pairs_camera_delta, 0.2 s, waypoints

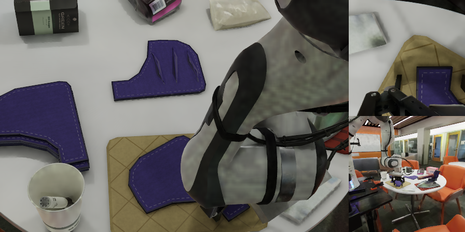R 106 158 975, -8 61 79, -80 43 -41, 86. Camera 871, 8 -61 -79

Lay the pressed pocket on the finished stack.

position x=+1 y=+3 z=-7 rotation rx=+0.2 ry=+0.1 rz=-0.5 grip=+1
